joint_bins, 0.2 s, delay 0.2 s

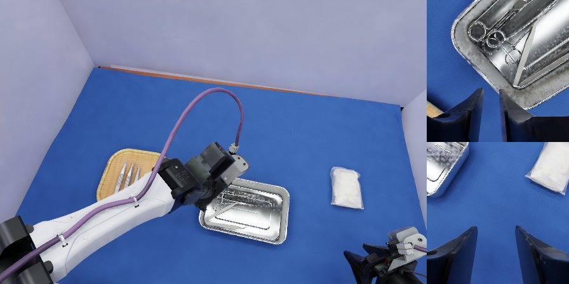R joints -30 48 33 -35 -46 -39, 237 -316 142, 74 40 -54, 47 -88 0, 44. L joints -40 108 81 -41 -1 3, 317 47 85, 30 -23 -93, -67 -74 -3, 19. Camera 143 -1 749, 45 7 -89, 17 -99 0

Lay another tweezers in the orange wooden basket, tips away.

128 128 128 128 128 128 126 123 136 138 125 131 133 53
